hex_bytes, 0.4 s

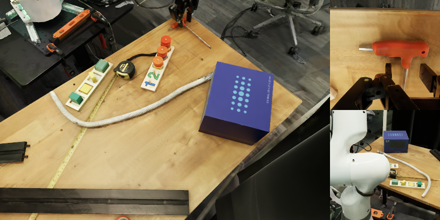R 80 618 709, 7 99 -9, 75 1 66, 39. Camera 644, 0 89 45, 100 0 0

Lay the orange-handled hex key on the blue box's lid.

8098008348037FD811811
